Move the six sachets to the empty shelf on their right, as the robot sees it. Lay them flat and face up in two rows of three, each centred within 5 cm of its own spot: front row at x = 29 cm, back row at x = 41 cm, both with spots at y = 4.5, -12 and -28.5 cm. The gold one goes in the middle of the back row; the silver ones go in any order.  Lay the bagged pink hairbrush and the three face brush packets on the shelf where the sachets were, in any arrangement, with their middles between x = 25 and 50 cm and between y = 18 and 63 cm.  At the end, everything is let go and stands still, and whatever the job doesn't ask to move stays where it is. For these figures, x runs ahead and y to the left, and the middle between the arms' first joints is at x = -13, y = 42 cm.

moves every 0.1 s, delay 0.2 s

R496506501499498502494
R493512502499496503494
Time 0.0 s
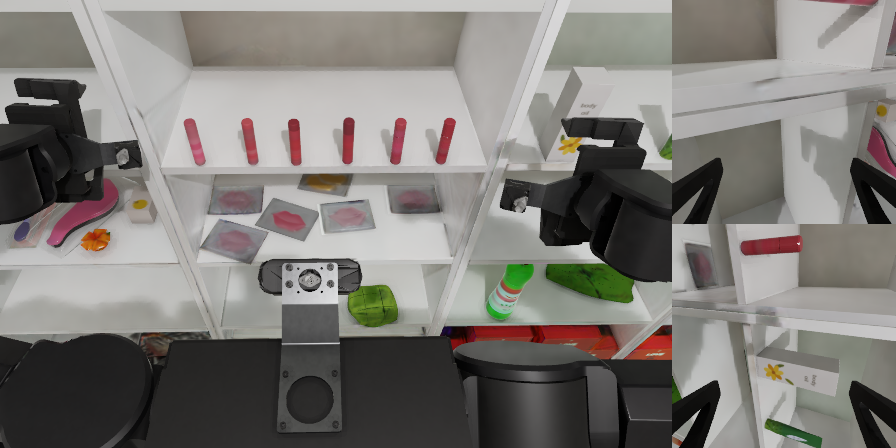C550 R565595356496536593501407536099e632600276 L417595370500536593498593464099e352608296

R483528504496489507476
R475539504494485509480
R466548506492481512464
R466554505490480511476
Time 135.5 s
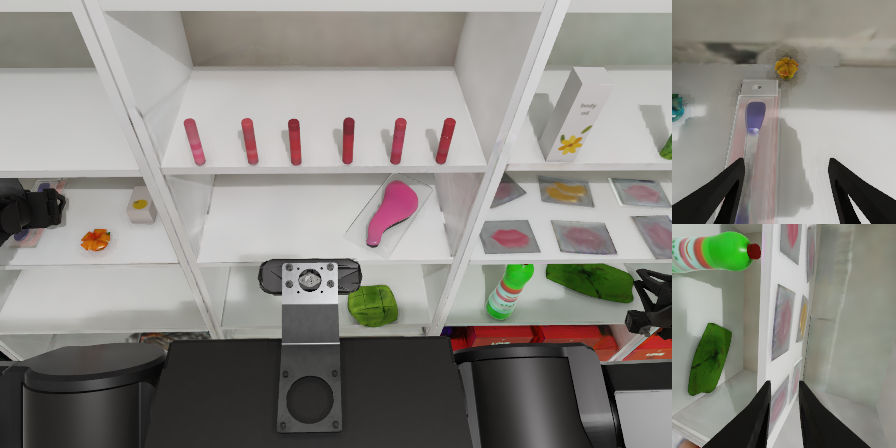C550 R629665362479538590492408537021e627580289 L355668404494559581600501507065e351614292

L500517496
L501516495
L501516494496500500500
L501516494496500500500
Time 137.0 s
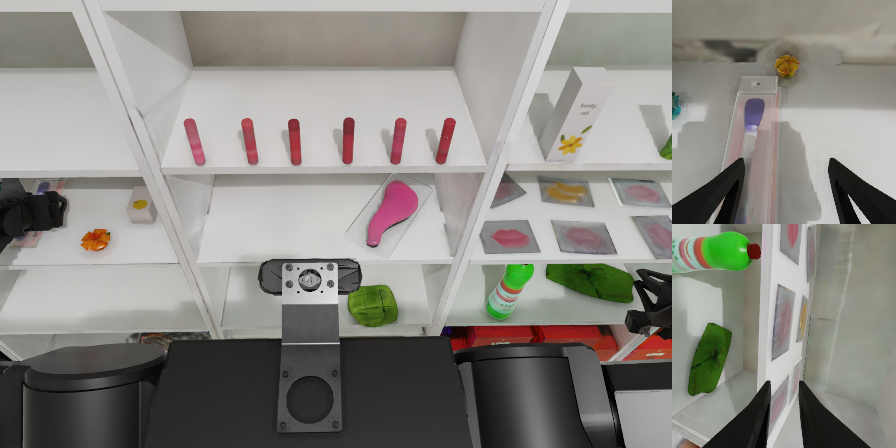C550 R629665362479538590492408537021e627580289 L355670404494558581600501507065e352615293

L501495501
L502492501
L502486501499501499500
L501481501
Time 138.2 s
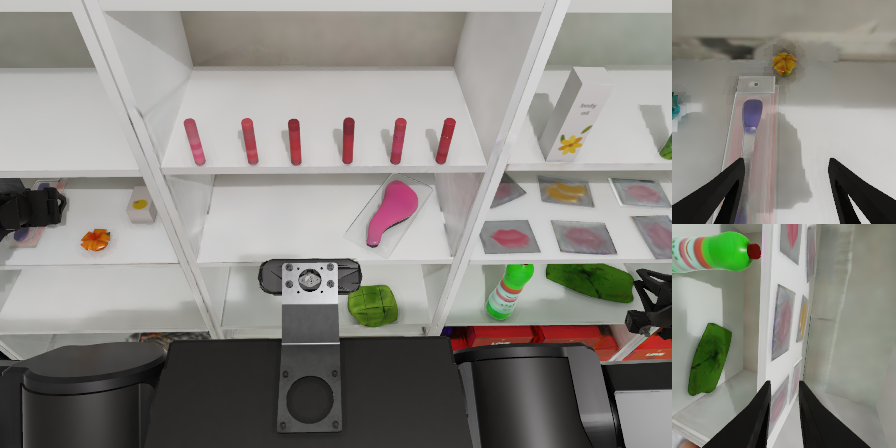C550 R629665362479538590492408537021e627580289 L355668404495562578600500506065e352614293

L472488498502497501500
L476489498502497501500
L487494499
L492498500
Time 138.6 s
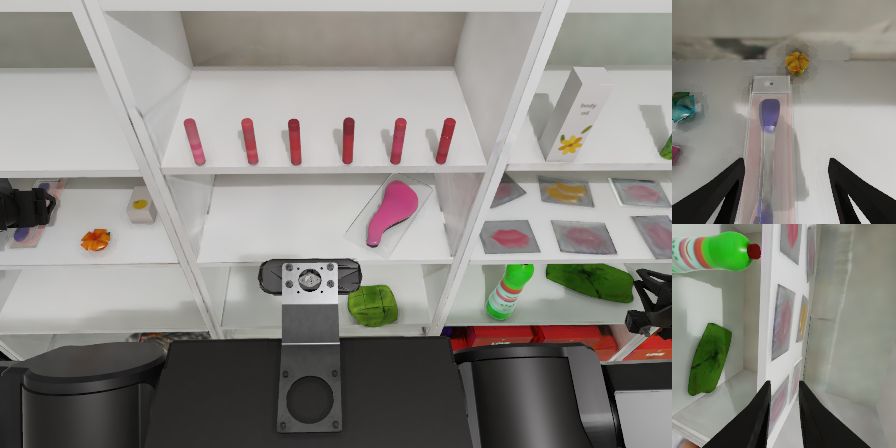C550 R629665362479538590492408537021e627580289 L350668403496562578600500505065e351613292

L495505499
L496511499
L496511499
L499508500
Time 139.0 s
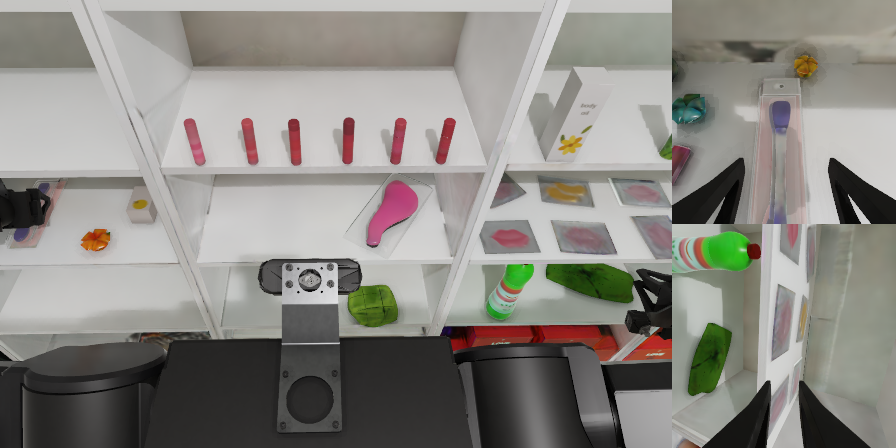C550 R629665362479538590492408537021e627580289 L347668403494560580600501506065e351614292

hold
L499498500
L498498500
L499498500
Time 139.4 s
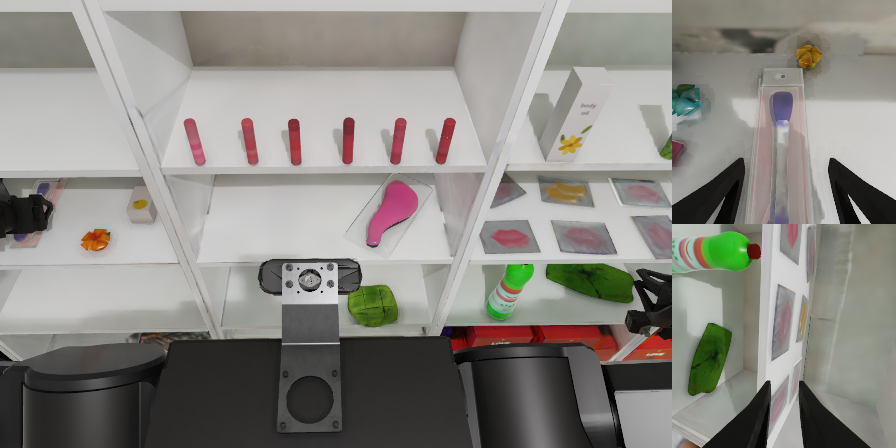C550 R629665362479538590492408537021e627580289 L347671403495561579600500507065e351614293

L498498500
L499498500
L498498499
L499498500
L499498500
hold
L499498500
hold
L500499500500500500460
L500499500500500500460
L500499500500500500474
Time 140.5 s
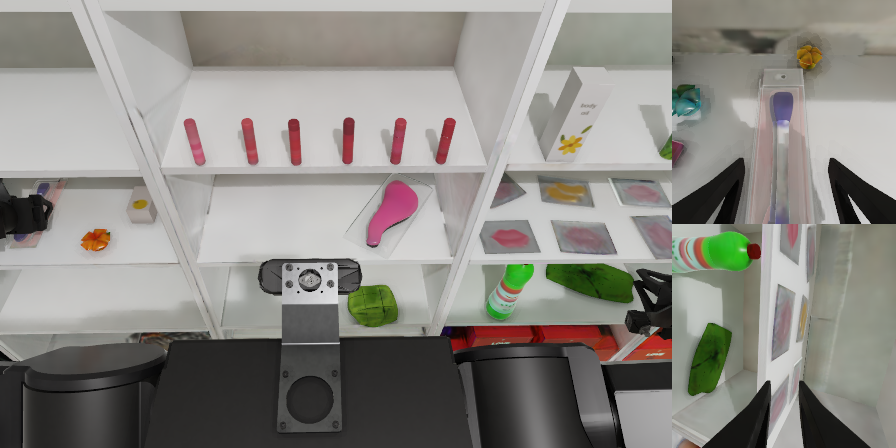C550 R629665362479538590492408537021e627580289 L347671403495560580600500507058e351614293

L500499500500500500492
L500499500500500500492
L500499500500500500492
L499497500
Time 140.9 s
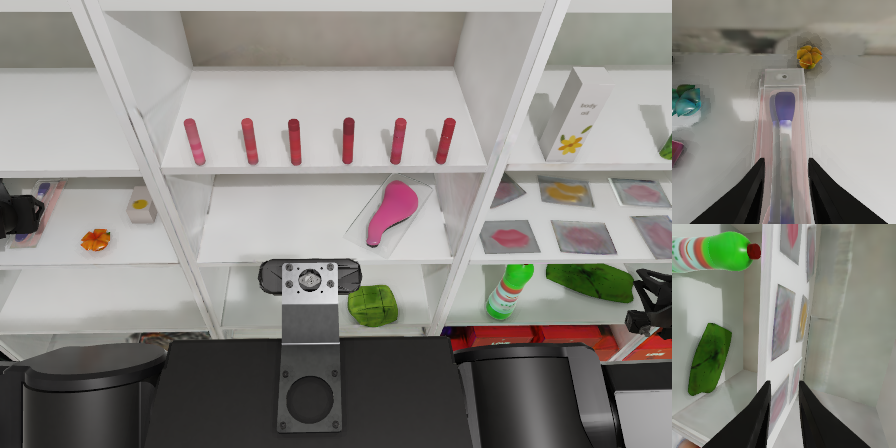C550 R629665362479538590492408537021e627580289 L347671403494560580600500507033e351614292

L500496500
L500490500
L499486500
L500479501
L502475503
L503477503
L503483502
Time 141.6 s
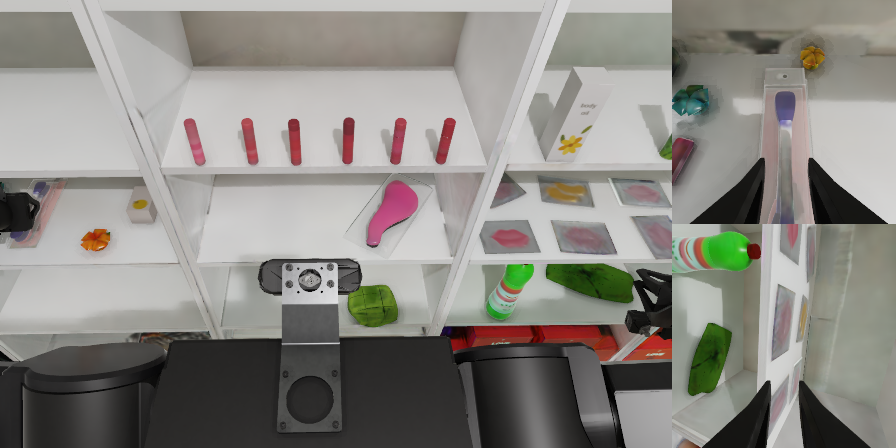C550 R629665362479538590492408537021e627580289 L346668402494562578600501507033e351613292

L503489502
L502492502
L502492502
L502493502
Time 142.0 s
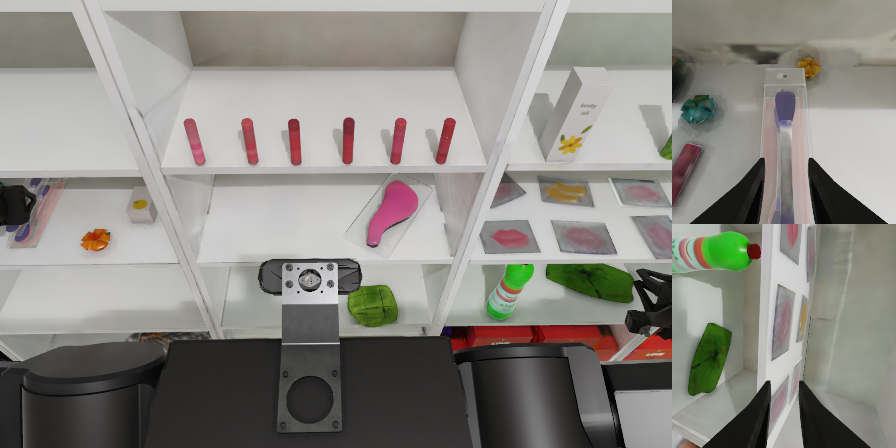C550 R629665362479538590492408537021e627580289 L347665402494561579600501507033e351612291

L502493502
L502493502
L501495502
L501497501
hold
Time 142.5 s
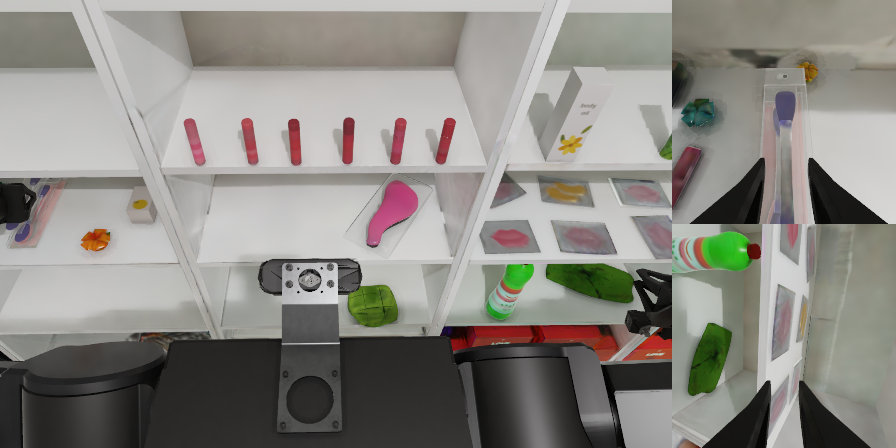C550 R629665362479538590492408537021e627580289 L347664403495561579600501506033e351612291

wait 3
L503500493500502500490
L506500486500503500490
L513503466499508501490
L522509450498512500490
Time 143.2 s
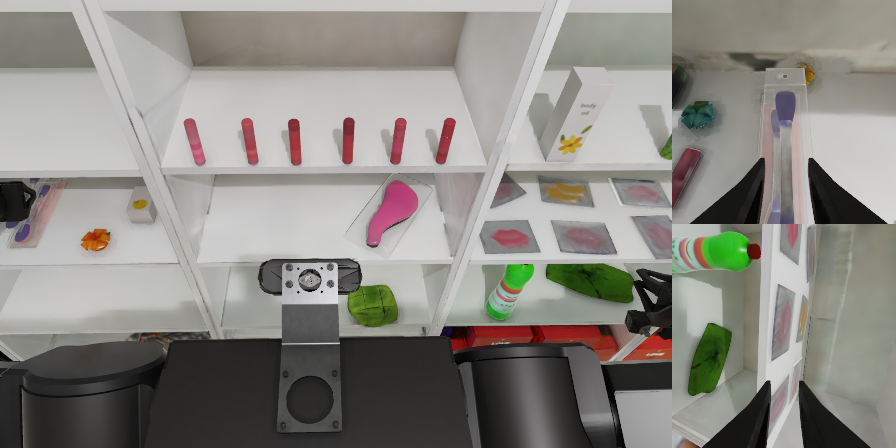C550 R629665362479538590492408537021e627580289 L348661402496559580600500506033e351610289

L526509437496514502490
L529508434496515502490
L535509434496516500490
L536510435496516500490
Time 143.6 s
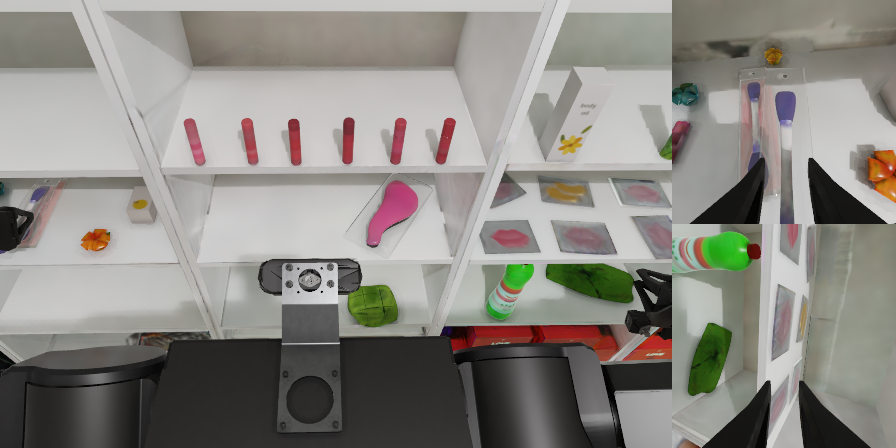C550 R629665362479538590492408537021e627580289 L356660385508558581599501489033e353595279

L543512440496517501490
L549514444495518500490
L560512453496519498490
L563511460497519499490
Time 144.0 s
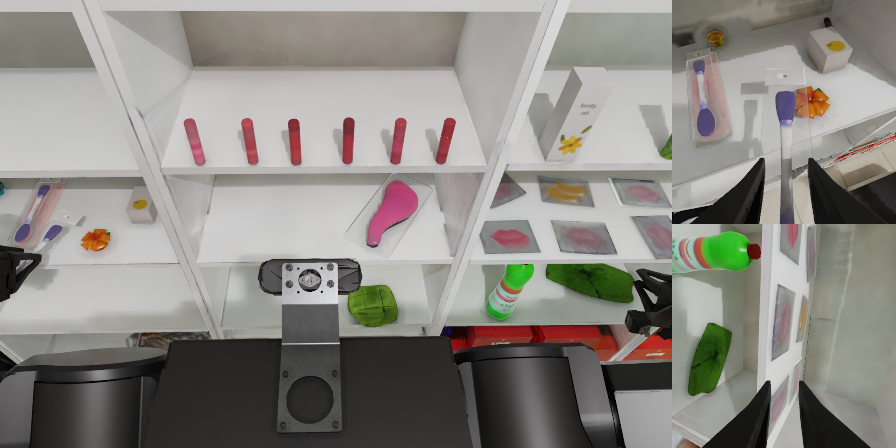C550 R629665362479538590492408537021e627580289 L371660363525559577594503467033e359579270

L569510469497520498490
L571508476497519498490
L573507485499519498490
L579506491499520497490
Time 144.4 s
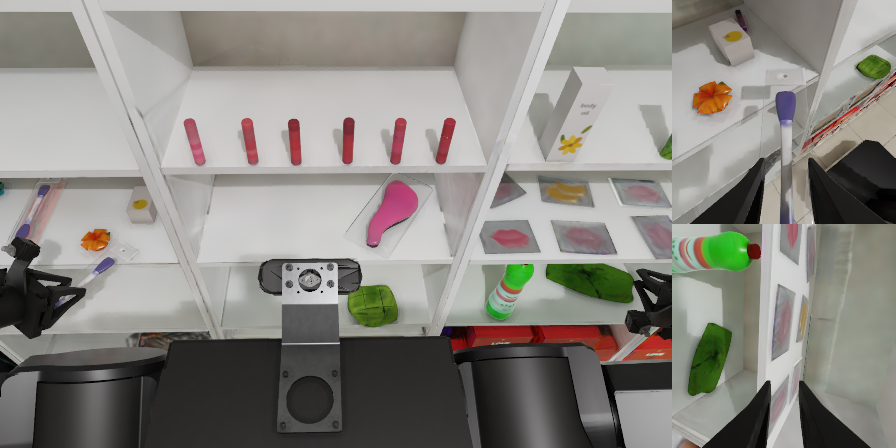C550 R629665362479538590492408537021e627580289 L395663350544561566583502444033e360577269

L580505496499519497490
L578503499501518497490
L577502503501517496490
L575500506501515496490
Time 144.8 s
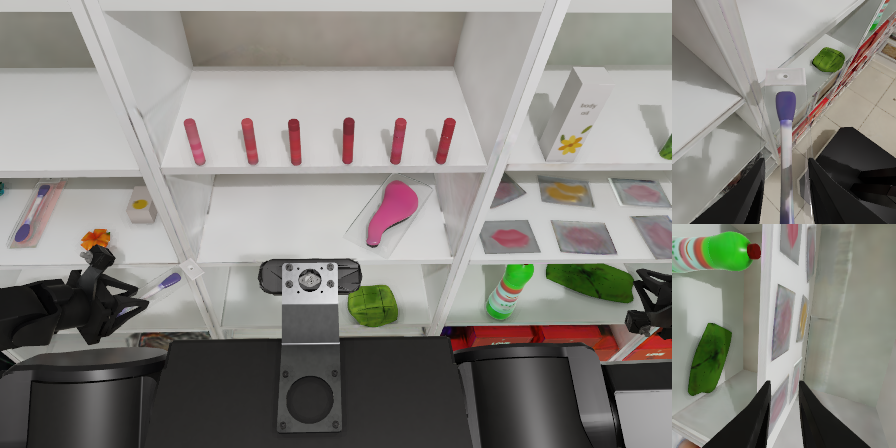C550 R629665362479538590492408537021e627580289 L421667348557563553568501426033e355590277

L573498513502510496490
L571498515502508496490
L569496521502503496490
L563496528502498497490
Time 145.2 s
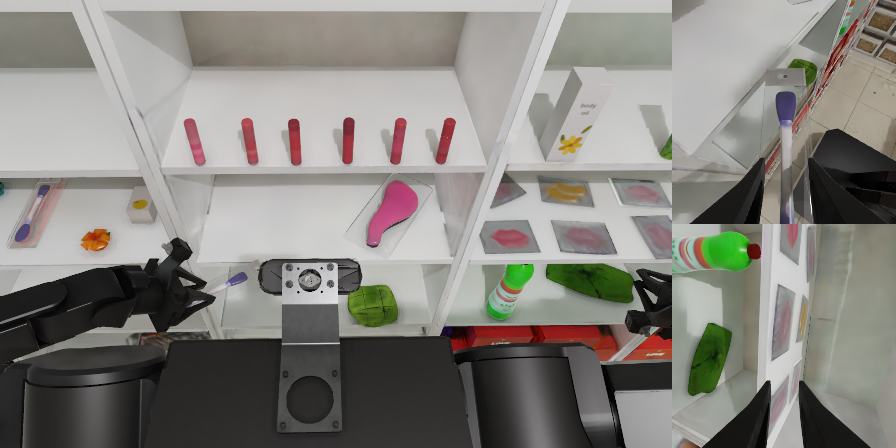C550 R629665362479538590492408537021e627580289 L448669354564563543557500418033e353617296

L560497533501493496490
L554501539499488497490
L551504543499485498490
L550505546500483499490
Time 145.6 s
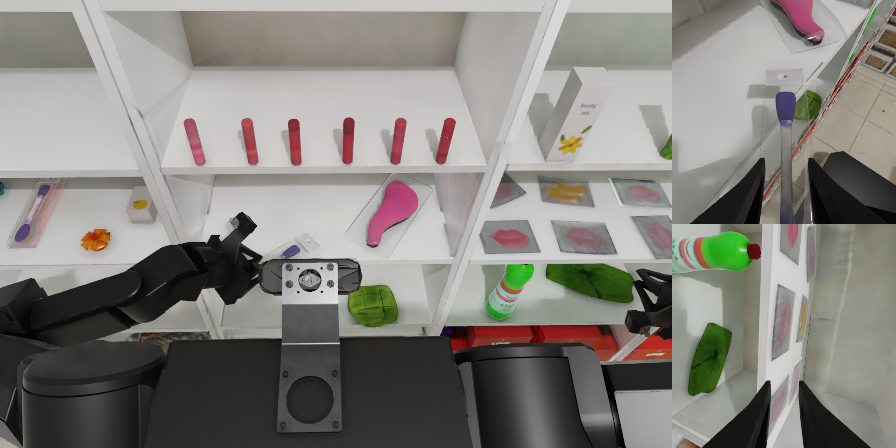C550 R629665362479538590492408537021e627580289 L470667368561561551564501423033e367645323

L549508544498482499490
L547510544498481500490
L542514543499482501490
L539518542499483502490
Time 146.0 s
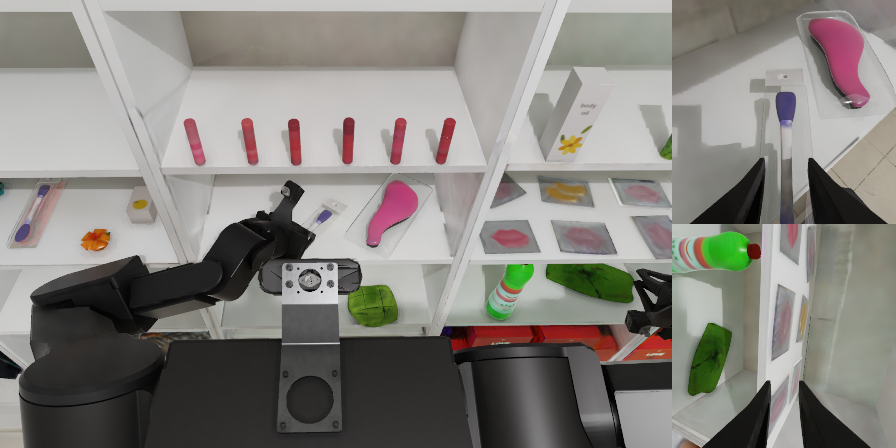C550 R629665362479538590492408537021e627580289 L486667386546559567583499444033e393658346

L525525532499488502490
L516528522499495502490
L503526511498498502490
L502523504497499502490
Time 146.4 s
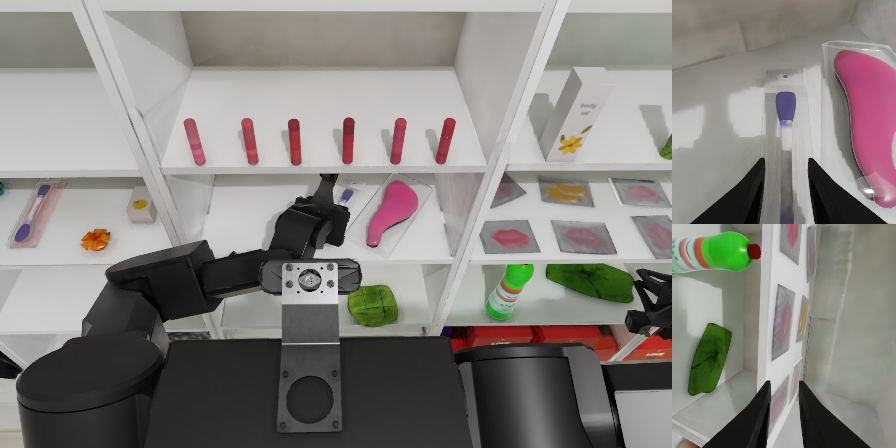C550 R629665362479538590492408537021e627580289 L498671401532558575592499461033e414661356

L503512500
L503507500
L504506498499500500516
L503506498499500500516
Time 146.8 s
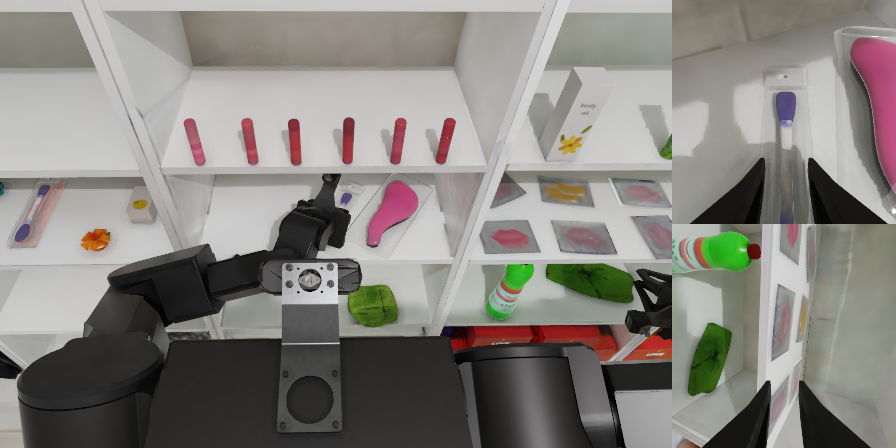C550 R629665362479538590492408537021e627580289 L498676403530560574593500462033e414663355

L504506498499500500513
L504506498
L503505498
L502503499
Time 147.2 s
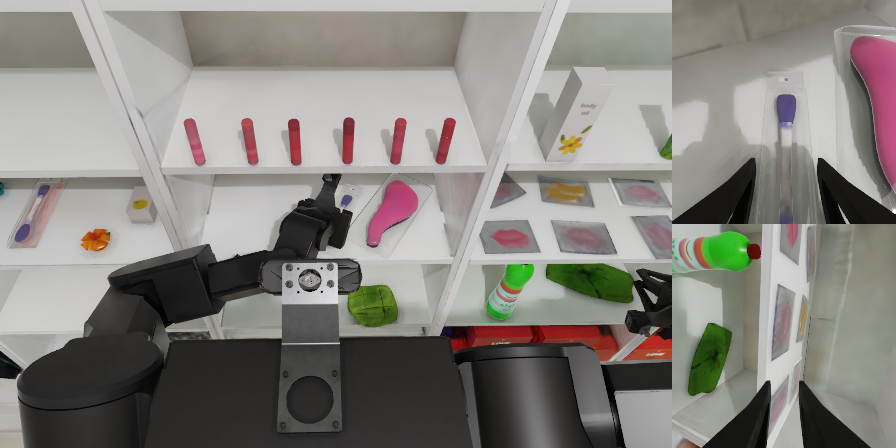C550 R629665362479538590492408537021e627580289 L498676403530560574593500462047e414663355

hold
L500499500
L500496499
L498487494
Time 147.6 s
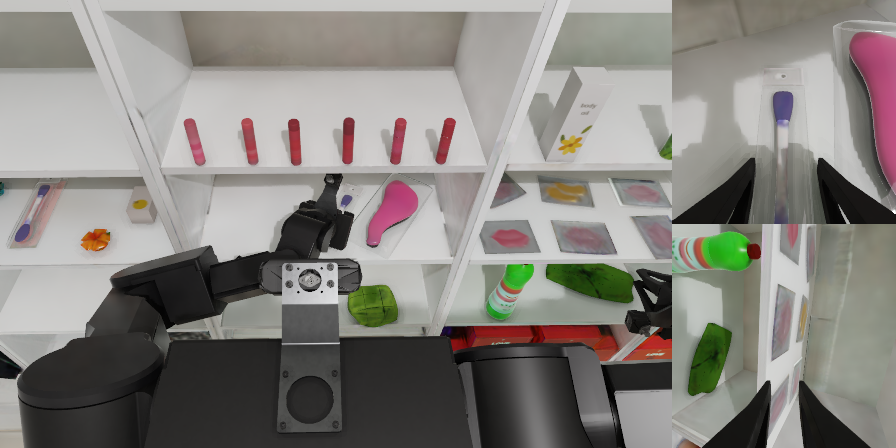C550 R629665362479538590492408537021e627580289 L499677403530561573593500462047e415663355

L496479489
L495473483503502499500
L492476478503502500500
L491486481
L494489488
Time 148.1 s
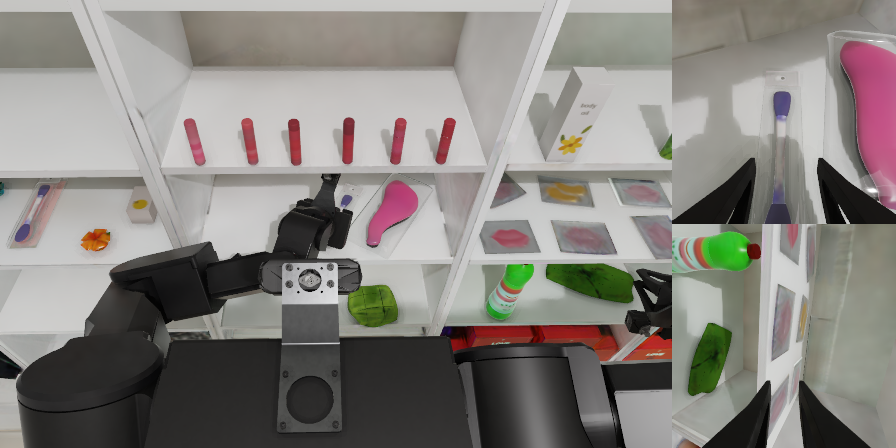C550 R629665362479538590492408537021e627580289 L497672399530561573593499463047e415661356

L496492495
L496494498e495489505
L496495501e495489505
L497494501
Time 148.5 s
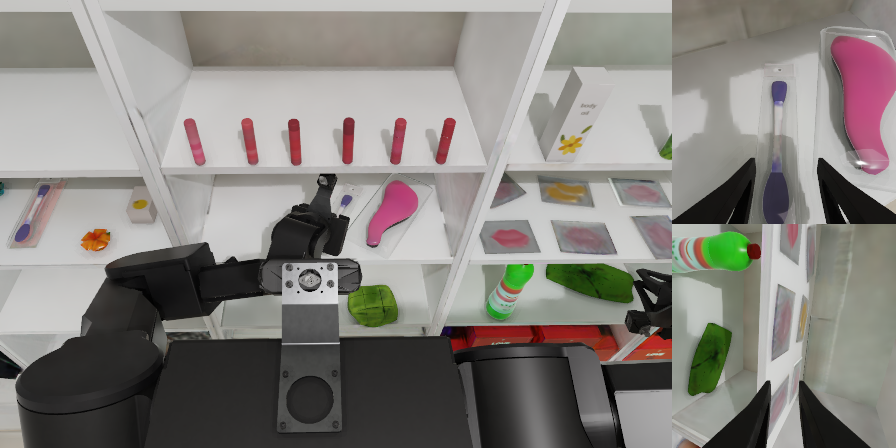C550 R629665362479538590492408537021e627580289 L496670394530561573593499462047e413659357

L497496500
L497497500
L498497501
L499498500
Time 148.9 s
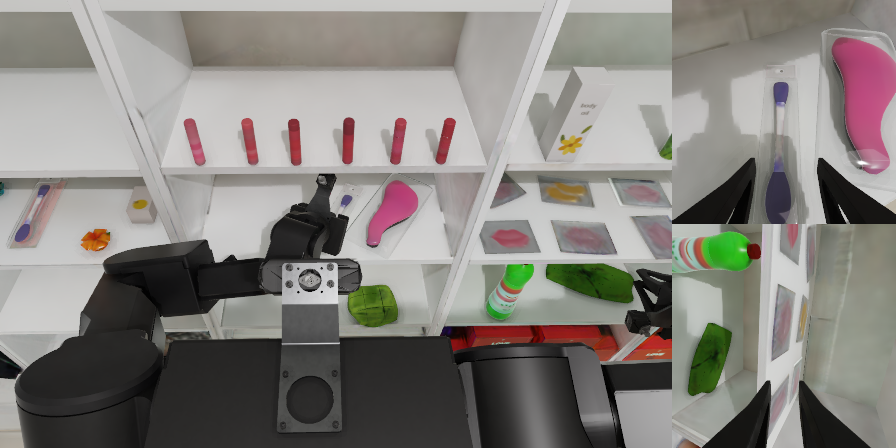C550 R629665362479538590492408537021e627580289 L496669394530561574593500462047e413658358

hold
hold
hold
hold
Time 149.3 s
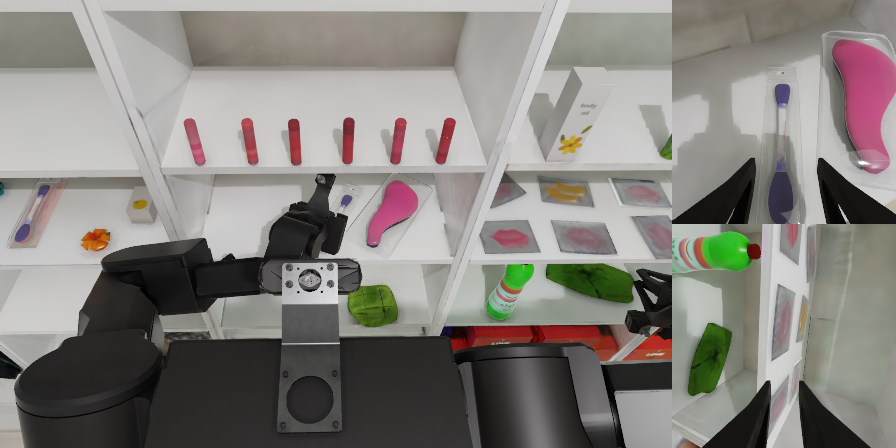C550 R629665362479538590492408537021e627580289 L495668394530560574593500462047e412657358

L496500497500502499500
L493499493501504499500
L482499483502507499500
L477500473502511498500
L468500464503514497508
L464497460503516497508
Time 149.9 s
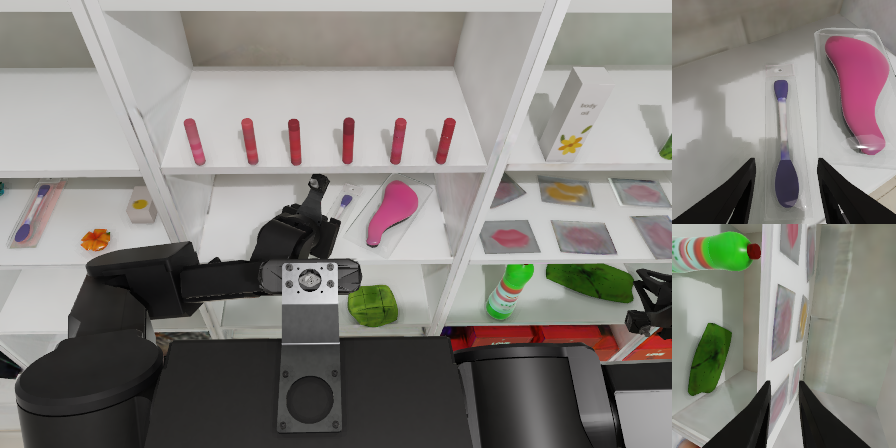C550 R629665362479538590492408537021e627580289 L492668390537558573589501454047e404656354

L457496461503514497508
L452494465503511497500
L446496471502506498505
L441496477502502499500
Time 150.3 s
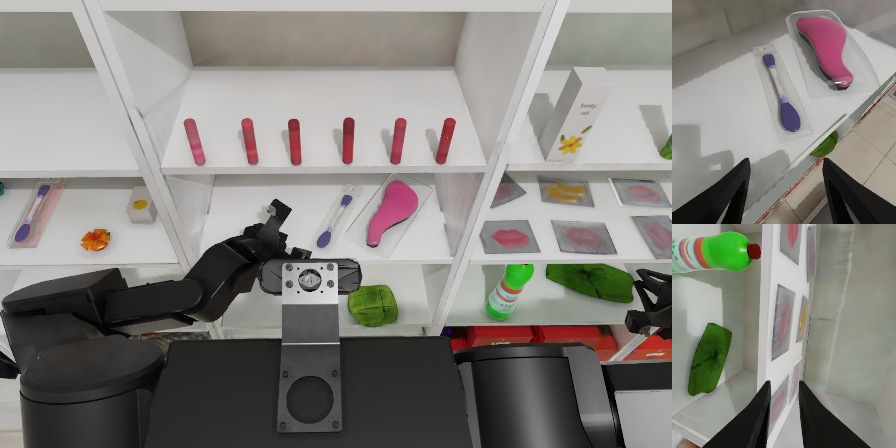C550 R629665362479538590492408537021e627580289 L479667375555553565576501435057e380653336

L438497483501498500500
L435498488500494501500
L434499492499491501500
L433500495499490502500
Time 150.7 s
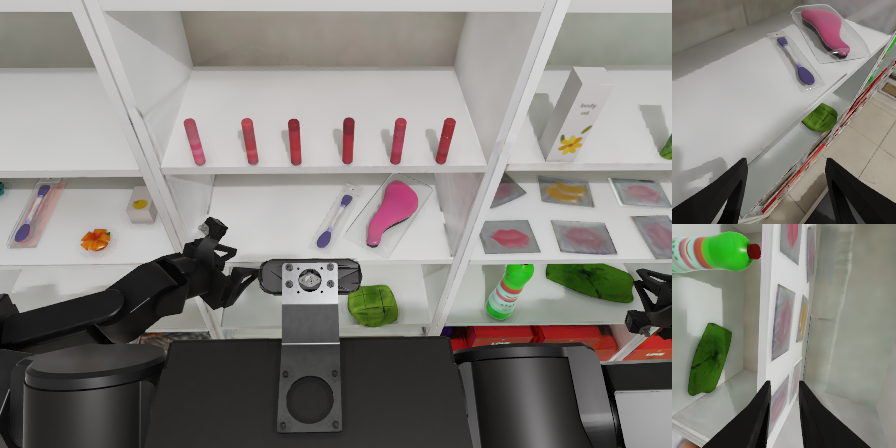C550 R629665362479538590492408537021e627580289 L456665366558550564574500433060e358634309

L431502500499488503500
L427504505498486504500
L426505509498485504500
L425505511498484503500
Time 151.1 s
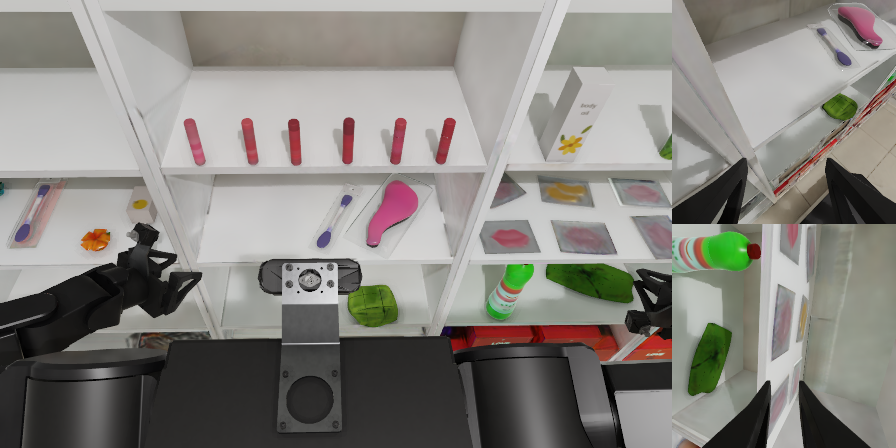C550 R629665362479538590492408537021e627580289 L432663362551550570582499442060e352607288

L426508514496484503500
L426508517496484504500
L427504523498484503500
L427502526499484503500
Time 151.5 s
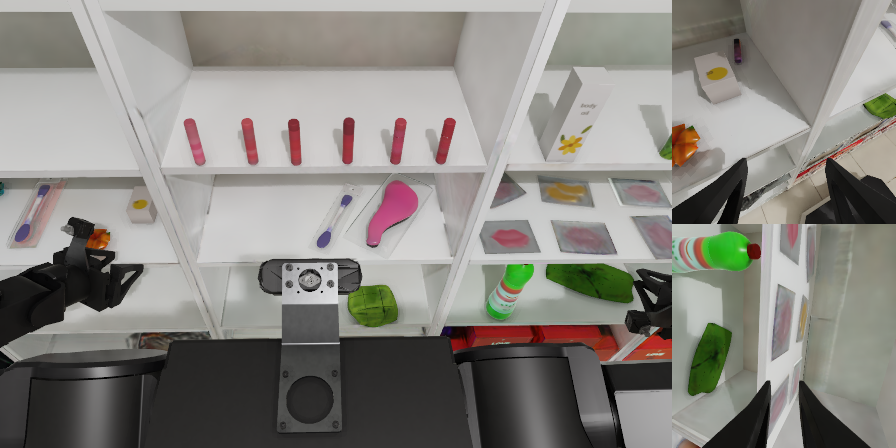C550 R629665362479538590492408537021e627580289 L405663365535553577591498459060e354590278

L428502530499483503500
L429502533499483502500
L434501537500484502500
L438501541500484501500
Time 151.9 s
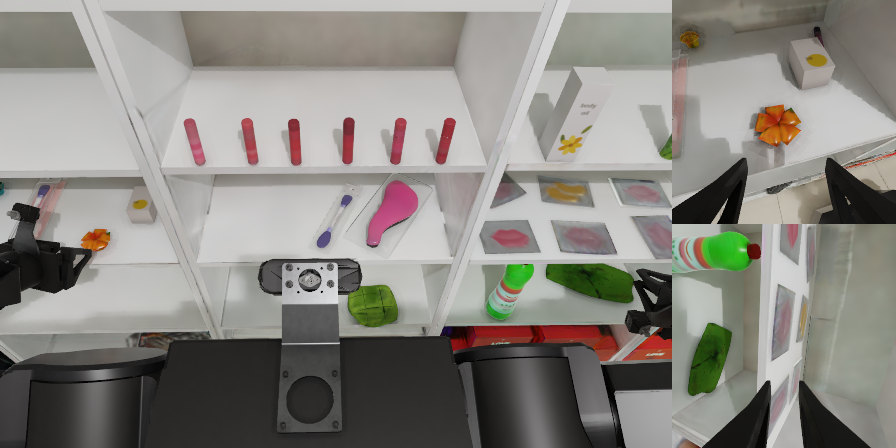C550 R629665362479538590492408537021e627580289 L379665372517557580598499480060e355589276

L443501544500485500500
L444500546500486501500
L460501549500490500500
L474501550500493500500
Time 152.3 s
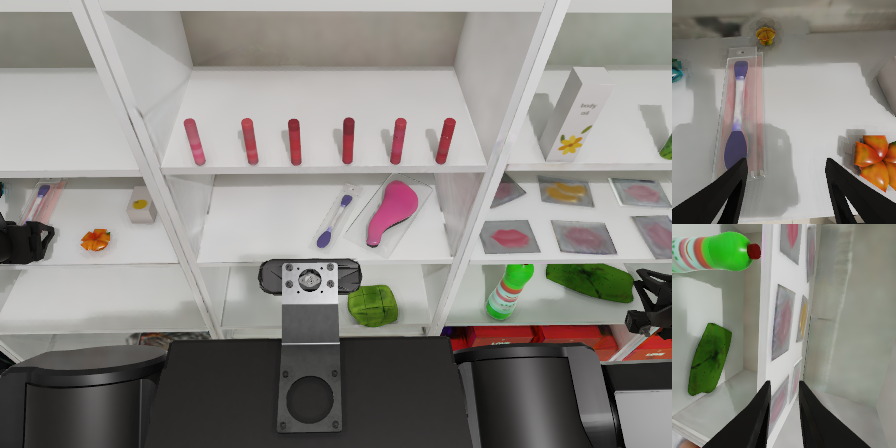C550 R629665362479538590492408537021e627580289 L357666386501560580600500499060e353598281

L487501538501496499500
L493500525
L492500510
L494497506
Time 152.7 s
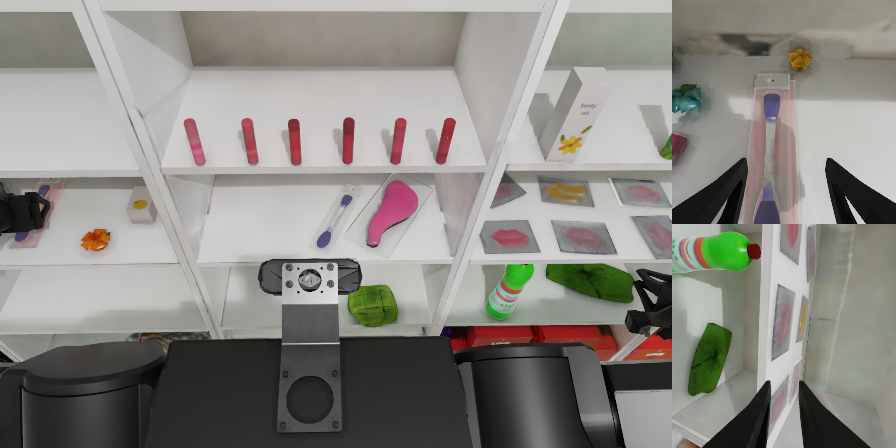C550 R629665362479538590492408537021e627580289 L349668401496561579600499506060e351611290

L499499504
L500500504
L500500503
L500499504
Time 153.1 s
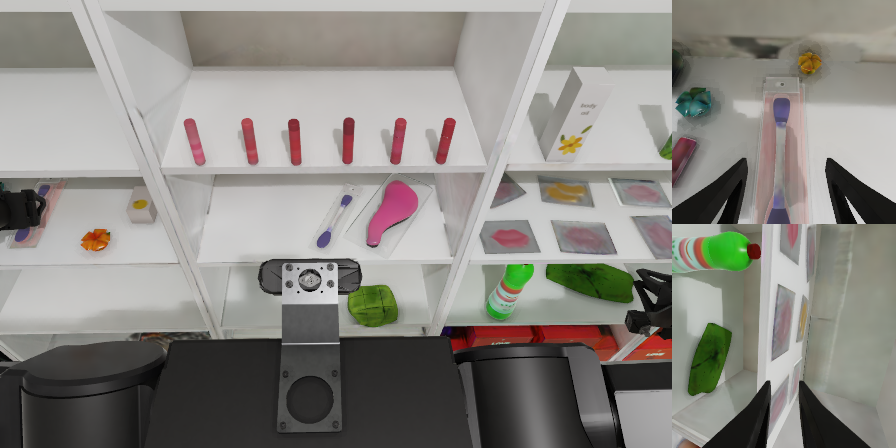C550 R629665362479538590492408537021e627580289 L347667402494561579600500508060e351612291

L500500502
hold
hold
hold
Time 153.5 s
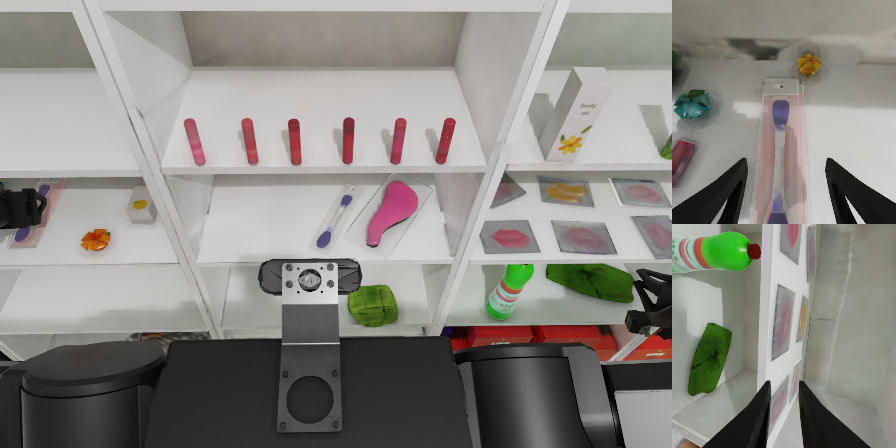C550 R629665362479538590492408537021e627580289 L347667402494561579600500508060e351612291

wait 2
L498504501
L497508501499501500500
L496515501
L496520500
L498520498
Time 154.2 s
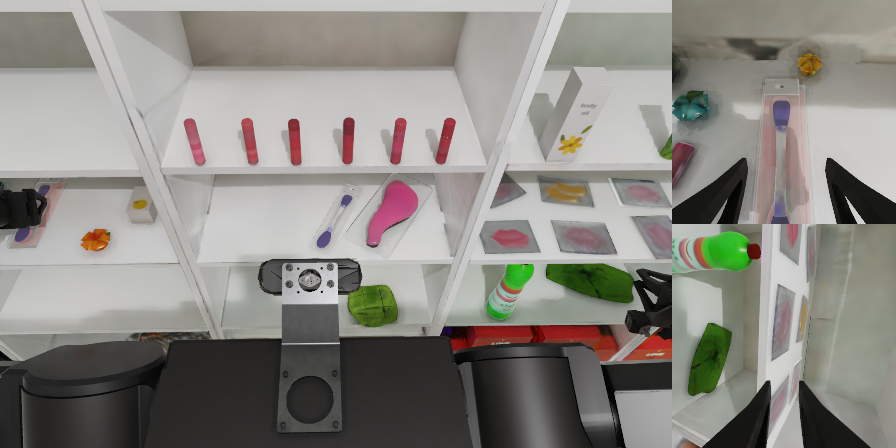C550 R629665362479538590492408537021e627580289 L346668403495561579600500507060e351613292

L500519496
L500513496
L500509496
L500508496
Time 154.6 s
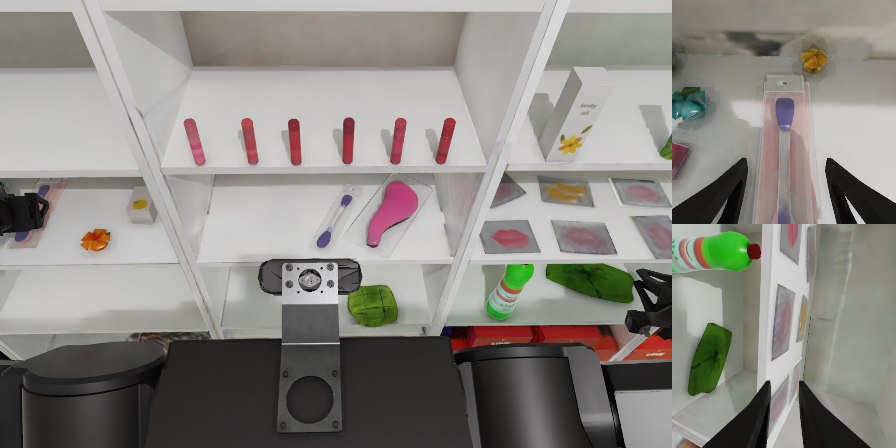C550 R629665362479538590492408537021e627580289 L346671404495560580600499507060e352614293

L500508496
L500508496
L500508496
L500506497
L500503498
hold
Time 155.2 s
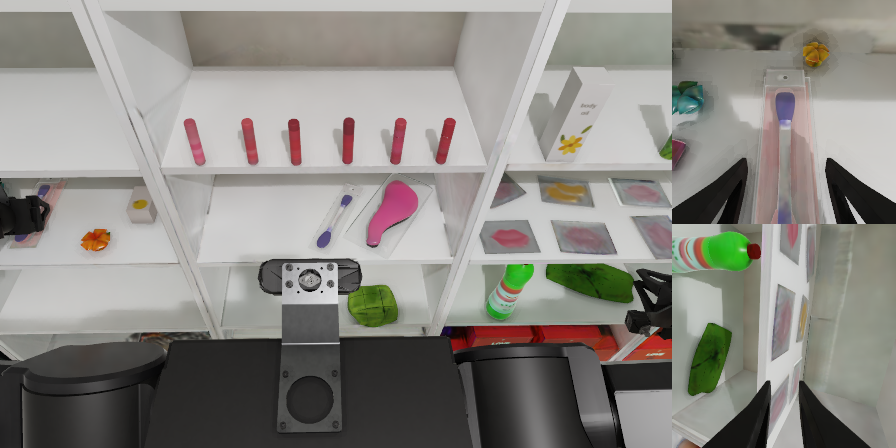C550 R629665362479538590492408537021e627580289 L346673403495561579600499507060e352615293

L500502499
L500503500
L500503500
hold
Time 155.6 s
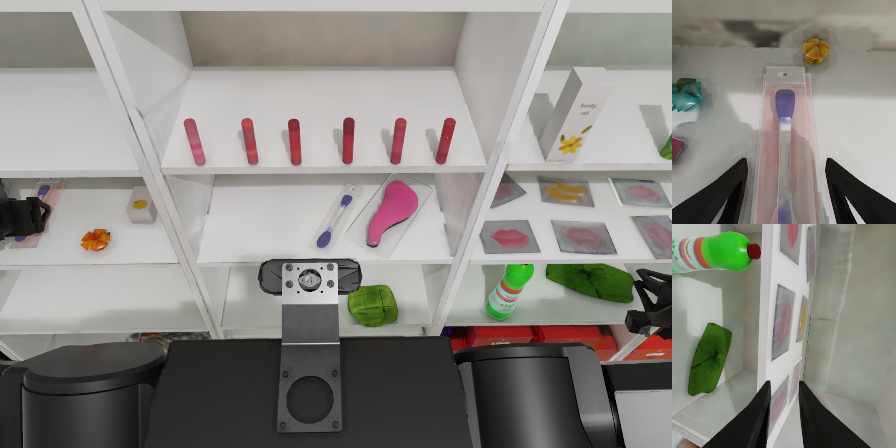C550 R629665362479538590492408537021e627580289 L346674403495561579600500507060e352615294

hold
hold
L500501500500500500464
L500501500500500500464
L500500500500500500478
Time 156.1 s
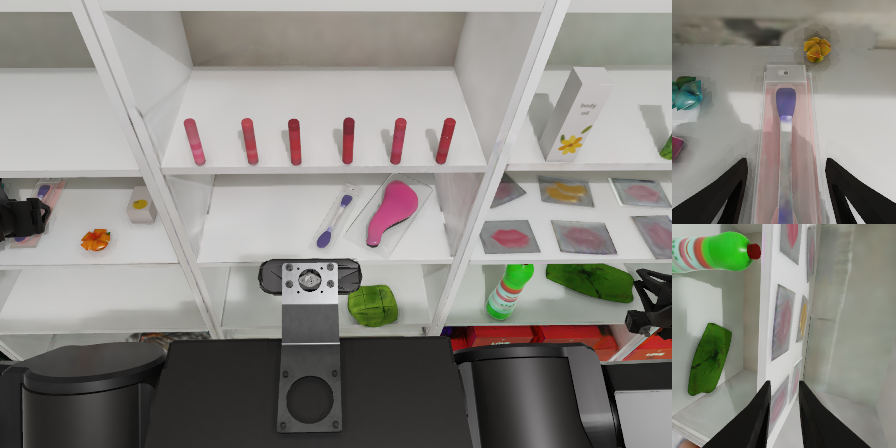C550 R629665362479538590492408537021e627580289 L346674403495561579600500507054e352615294

L500500500500500500492
L500500500500500500492
L500500500500500500492
L500498500
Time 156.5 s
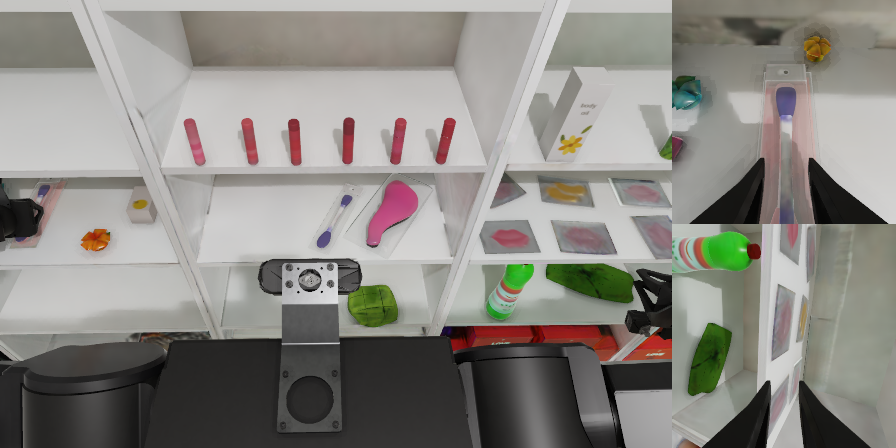C550 R629665362479538590492408537021e627580289 L346674403495561579600500507033e352615294

L500496500
L500491501
L500485501
L500479501
L500474501
L500474502
L500475503503500501490
